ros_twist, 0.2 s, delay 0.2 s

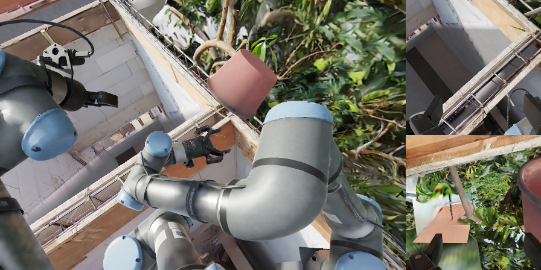R 418 29 162, 43 -86 -28, 90 41 14, 88. L 377 373 438, 50 2 -86, -1 -100 -3, 87. Camera 7 -8 861, 52 15 -84, 8 -99 -13

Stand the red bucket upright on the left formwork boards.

right_twist: {linear: {x: 0.079, y: 0.017, z: 0.011}, angular: {x: -0.46, y: 0.15, z: 0.02}}
right_gripper: {position: 0.088}
left_twist: {linear: {x: 0.000, y: 0.000, z: 0.000}, angular: {x: 0.00, y: 0.00, z: 0.00}}
left_gripper: {position: 0.087}
